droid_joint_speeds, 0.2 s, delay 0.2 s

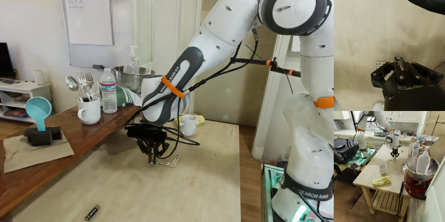R joints 35 20 -32 -132 20 148 71, 518 21 25, -1 0 -100, 99 11 -1, 17. Camera 209 639 517, 36 -86 -37, -92 -40 4

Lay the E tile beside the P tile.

[-0.01, 0.02, 0.01, 0.00, 0.02, 0.01, -0.02, 0.92]
